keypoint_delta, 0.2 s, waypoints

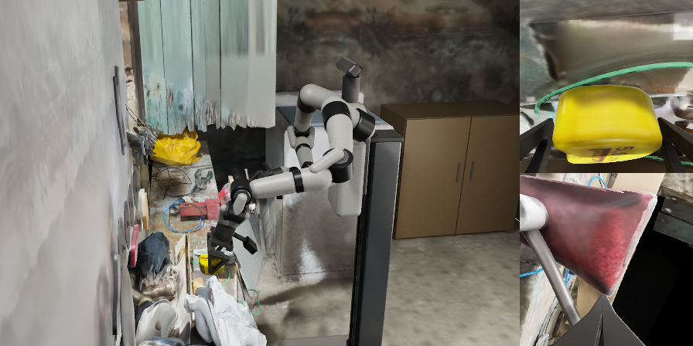R -44 710 1820, -93 18 -33, -6 -94 -34, 0. L -143 788 1385, -37 93 -3, 11 1 -99, 84. Camera 814, 0 34 94, 100 0 0

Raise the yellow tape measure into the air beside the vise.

R498507508500503503499503502 L500500500499500505500500496
